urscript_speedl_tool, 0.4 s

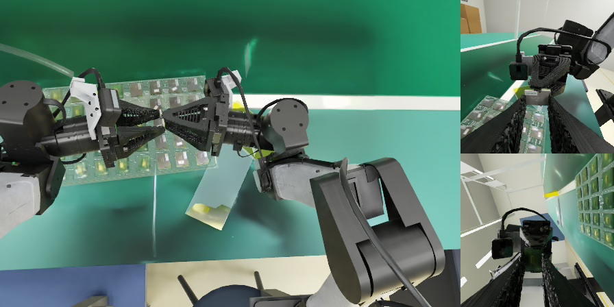R -29 558 205, -100 -2 9, -4 97 -22, 23. L -53 560 200, 96 10 26, 27 -20 -94, 29. Camera 712, 12 96 26, 99 -12 0

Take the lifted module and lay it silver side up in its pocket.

speedl(in_tool([0.000, 0.000, 0.000, 0.00, 0.00, 0.00]), a=5) # right
rq_move(153) # right
speedl(in_tool([0.003, 0.001, -0.001, -0.01, 0.00, 0.02]), a=5) # left
rq_move(193) # left
